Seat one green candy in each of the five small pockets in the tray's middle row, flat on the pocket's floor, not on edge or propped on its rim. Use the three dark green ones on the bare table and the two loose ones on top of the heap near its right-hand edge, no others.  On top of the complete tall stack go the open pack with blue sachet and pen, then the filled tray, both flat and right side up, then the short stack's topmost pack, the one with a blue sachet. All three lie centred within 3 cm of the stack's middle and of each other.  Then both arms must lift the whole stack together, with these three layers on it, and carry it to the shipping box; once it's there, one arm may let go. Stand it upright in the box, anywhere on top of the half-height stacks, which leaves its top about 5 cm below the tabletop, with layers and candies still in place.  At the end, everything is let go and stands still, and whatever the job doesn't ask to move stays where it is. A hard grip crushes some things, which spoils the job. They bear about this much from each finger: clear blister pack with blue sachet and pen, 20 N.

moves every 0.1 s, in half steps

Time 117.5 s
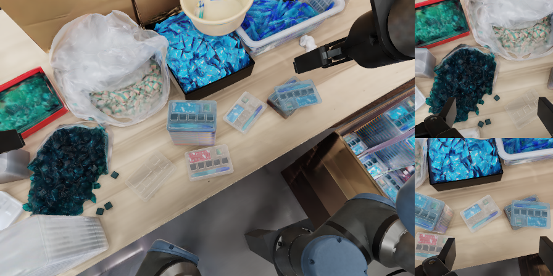C569 R552590320484588545594500534088 L414587276484587547595499532087

R499502502500498500460 L507500504500504500460
R499506504500496500460 L515500511498510499460
R495522517496482499460 L547500536496532499460
R491536529494472498469 L572500556492550498469
R486558544493454496485 L602500576490568499485
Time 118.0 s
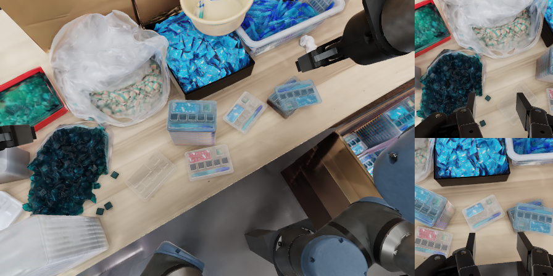C569 R550594324479589541589501545044 L423587283495588547599499511044

R484570552494446494493 L611500581489574501493
R485582556492442493500 L618500585489578503500
R485586554492446493500 L614500584489578503500
R487586540495460496500 L614502584488578505500
R491586529497472497500 L614504584490578505500
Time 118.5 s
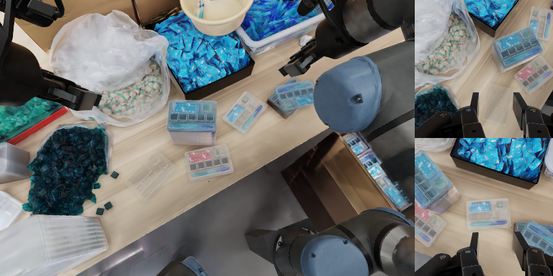C569 R547612335470592526565500576040 L449587302519592534587500452040

R496588511499488497500 L616524585489578507500
R498588506499494497500 L614544584491578508500
R500588500 L614582584491578508500
R500586500 L614604584493578508500
R500588500 L614624584495578511500
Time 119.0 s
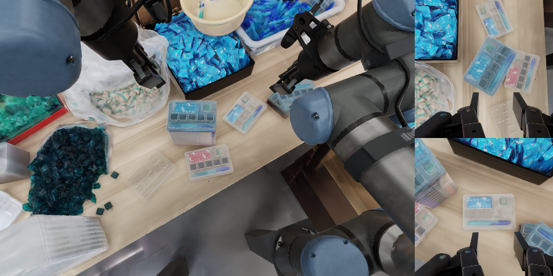C569 R547632336470592524562500579040 L475603321527595512543499410040

R500586500 L612624583496578511500
R500588500 L612628585498578512500
R500588500 L614626586499578510500
R500588500 L614628586501578511500
R500588500 L614628586503578511500
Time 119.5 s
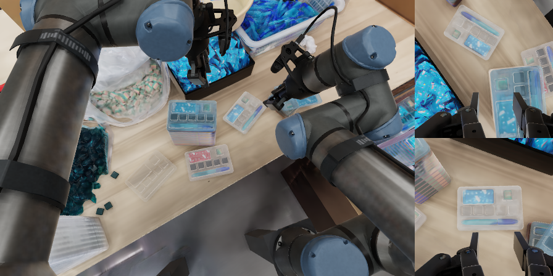C569 R547652336470592524562500579040 L501632340521598496482500402040

R500586500 L610628585505576512500
R500588500 L608628582505574510500
R500588500 L583626564504558508500
R501588498 L561628546503542505500
R501584498 L529628522501520503500
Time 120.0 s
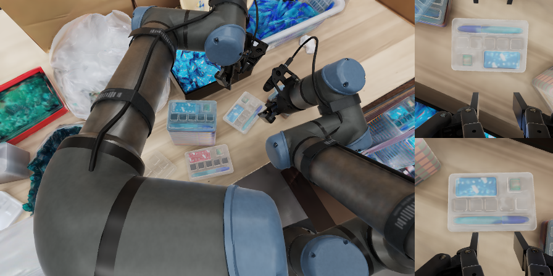C569 R547671336470592524562500579040 L520661355512599492440500420040

R501582498 L514630509499510502500
R500566500 L501620498
R500554500 L501610498
R500530500 L502574501
R500518500 L502546501
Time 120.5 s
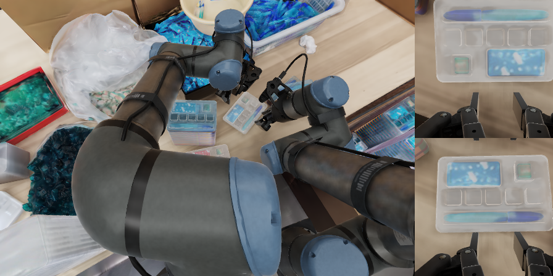C569 R547684336470592524562500579040 L521683356511599491438500422040

R500504500 L500516500
L501508498
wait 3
R503504499 L501504496
R503506499 L502506494
R503512497 L500514494
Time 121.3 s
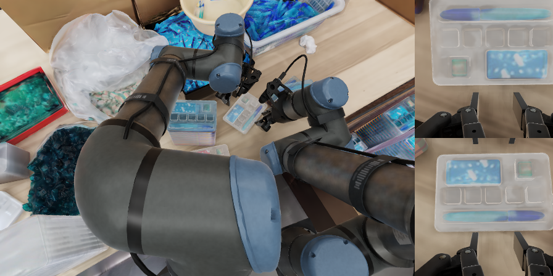C569 R547685336470592524562500579040 L521686355511599491438499422040

R501518496 L500518494
R501524496 L499526496
R501528498 L501532498
R500522500 L500526500
R500518500 L501520498
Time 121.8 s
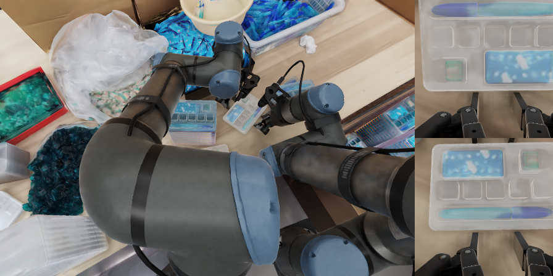C569 R547690335470592524562500579040 L521691355511599491438500422040

R497506501 L503510497
R497502503 L506506495
R500500500 L500500500
R500500500 L500500500
L490500505
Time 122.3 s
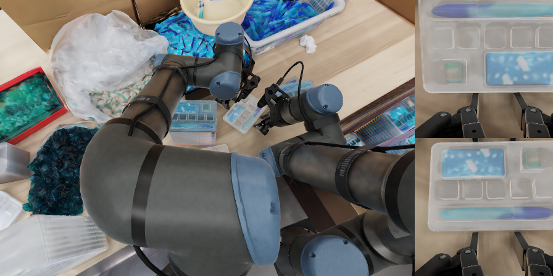C569 R547691335470592524562500579040 L521691355511599491438500422040

L490500505
L492500506
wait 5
L503498499
R501498503 L508496496
R499498502 L510496495503498499500
R499498504 L513496492
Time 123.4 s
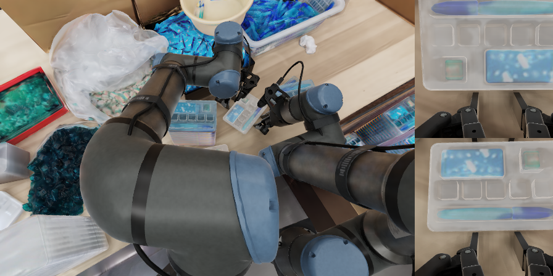C569 R547691335470592524562500579040 L521691355511599491438500421040

R497496503 L511496493
R496496505 L510496495
R497498503 L507496498
R497498503 L504496499
L504496499
L503496499
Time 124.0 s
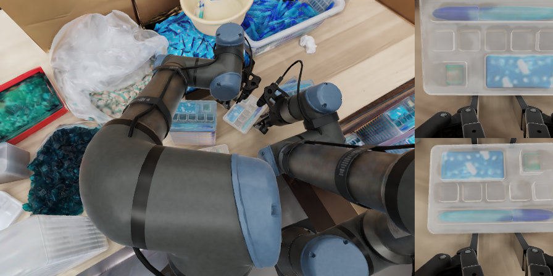C569 R546690336470592524562500579040 L522691354511599492439500421040

L503498499
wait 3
R500494500 L503494499
R497488501 L503488499
R497462501 L503462499
R497440501 L503440499498500499500
R499410502 L503412499497500497500
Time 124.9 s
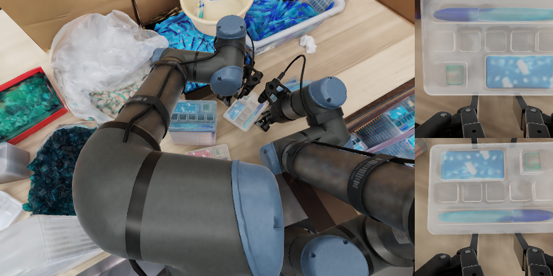C569 R546683335470593523562500579040 L522683354511599491439500421040

R499398502 L503402499494500494500
R495386503502498501500 L501390498494498492500
R491386501501496503500 L495392496492498491500
R484392499501488503500 L481396488495488490500
R477400499501480503500 L471404480493480489500
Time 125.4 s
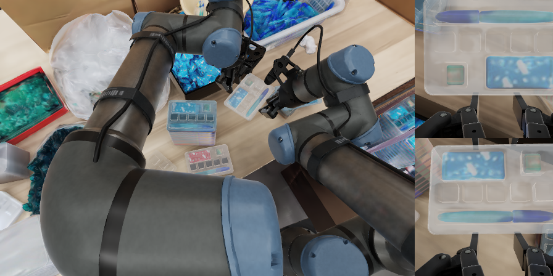C569 R545660335468592522558501581040 L520660353518598487442500419040

R469428499502466501500 L455432469495466490500
R466452502502460501500 L449456463495462490500
R461478503500452500500 L446482458495454488500
R462490507500450500500 L449490457495452488500
R460498508500446500500 L449500455495446488500
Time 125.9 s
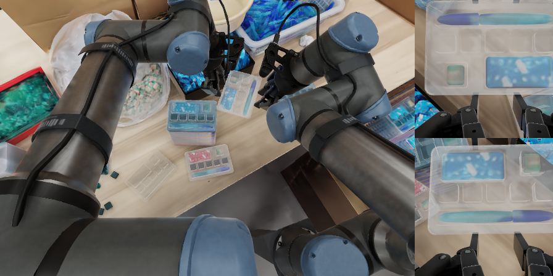C569 R538651336463592511528500596040 L508652344529595492472500404040

R457500510499446502500 L452500453497446489500
R455500511499444502500 L454500452499442489500
R453500510499442502500 L454498452499442489500
R450500512502438501500 L459498451501440490500
R448500511500438500500 L461500452501440490500
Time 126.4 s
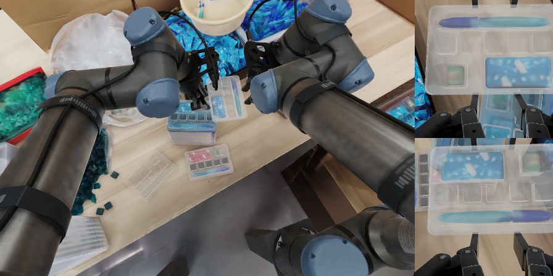C569 R528652339462592493482500598040 L498652333537593507517500402040

R453500510500446500500 L469500457502446492500
R456500507499454502500 L473498464502452494500
R472500504499470502500 L486498479501470498500
R482500503500482500500 L491498489500484500500
R494500500
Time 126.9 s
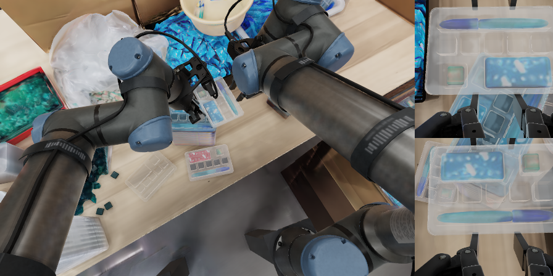C569 R521651340465592483457500590040 L494652327536592517543500410040

hold
hold
hold
R494500498499496502500 L499500497501494498500
R490500499499490502500 L495500494501490498500
R470500503498470499500 L488500479500470500500
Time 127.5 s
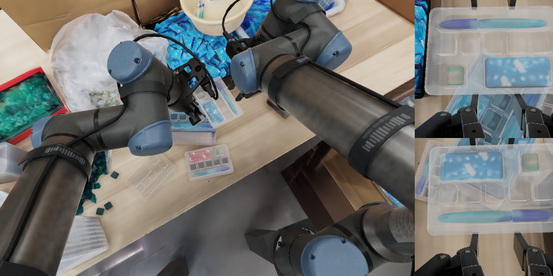C569 R519651341466592482452500588040 L493652326536591519548500412040

R455500505498454499500 L482498469502456501500
R437500507500438500500 L477498459502438501500
R431502506499434502500 L477498459502434501500
R424502503500430500500 L479498460500428500500
R425502499498428499500 L485498462500428500500
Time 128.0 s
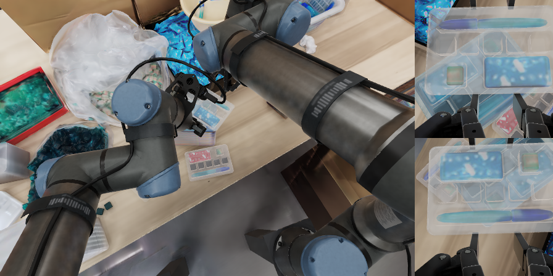C569 R505651342479592468417500555040 L489652317522592534584500445040

R421500496500428500500 L487498467500428500500
R420502494500428500500 L489500469500428500500
R430502491500436500500 L491500476500436500500
R438502489498444499500 L493500481502444501500
R463502492498464499500 L497498491502466501500
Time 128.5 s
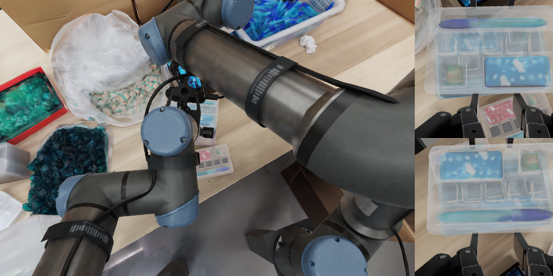C569 R490651341496592461401500511040 L487652311504592540599500489040

R478502495500480500500 L497498495502480501500
R496502499 L498498499500494500500
hold
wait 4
R501504498 L497504501
R501506498 L499506502
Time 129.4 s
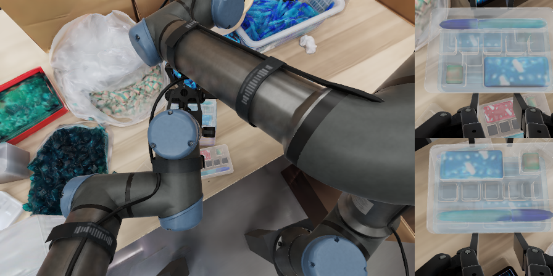C569 R487652341499592461400500502040 L487652310501591540600500498040

R500514500 L499514502
R501520498 L500520500
R501518498 L498518499
R501512498 L498512499
R501504503 L499506497
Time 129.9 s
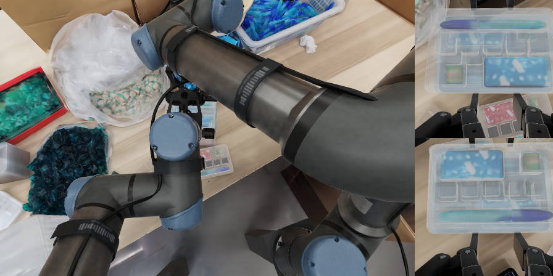C569 R487655341499592461400500502040 L487655311501591541600500498040

R501502504 L500506494
R501500509 L499504489
R501500511 L500502487
R501500509 L500502492
L499502496
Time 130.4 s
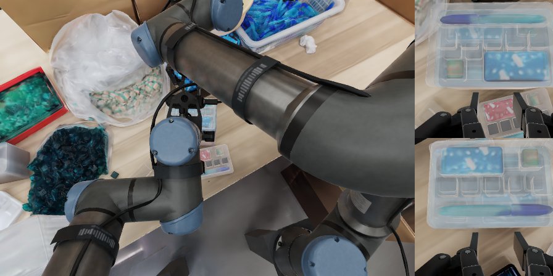C569 R487655342499592461400500502040 L487655309500591541600501498040

hold
hold
R502486501 L499488497500500500493
R504470501 L499474497500502500494
R531468510500498500500 L481470494503518499494
R555474519502496501500 L464478489503534499500
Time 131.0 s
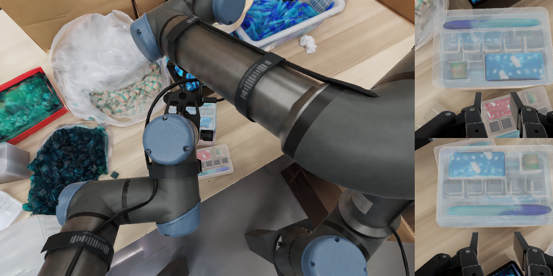C569 R488651343499592461400500502040 L486652308502591541600500495033

R594488534504492499500 L435490480504560499500
R614492538506490500500 L420496473504576499500
R631498543506490500500 L407500469507588498500
R633498544506490502500 L406500466508588496500
R634498546504490501500 L406500466506590494500
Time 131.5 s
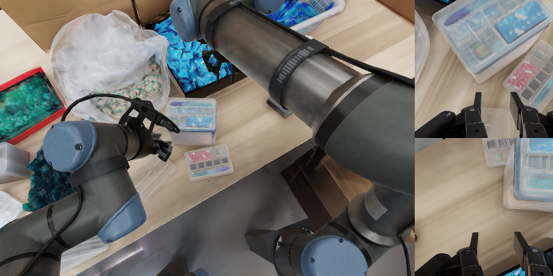C569 R517650353502594465400500494040 L466651302529589535576500435033

R635496544504488499500 L403498468506590494500
R632496546506490500500 L403506468504590493500
R630498545506490500500 L402516465504590493500
R632498546506490502500 L402550465502590492500
R632498546506488502500 L402576465502590492500
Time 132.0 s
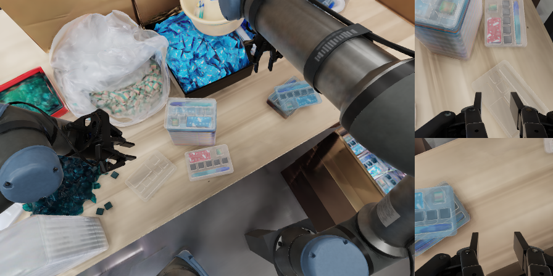C569 R547650363505595469401500485040 L444656294550586508515500401033

R632500546506488502500 L404606464500590492500
R632500548506490502500 L404614464498590493500
R621520542504490501500 L412610466498582493500
R611542539504492501500 L419598470497572495500
R574560525502494501500 L447564481499548496500
